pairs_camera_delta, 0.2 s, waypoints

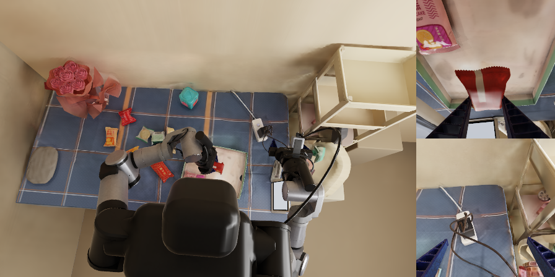R 330 11 1049, 5 -64 77, 100 7 -1, 103. L 33 127 1153, 31 37 87, 29 -91 28, 41. Camera 1234, 1 -29 -96

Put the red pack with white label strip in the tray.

R: position x=+0 y=+0 z=+0 | L: position x=+46 y=+14 z=+6 rotation rx=+0.0 ry=-1.0 rz=-4.0 grip=-4
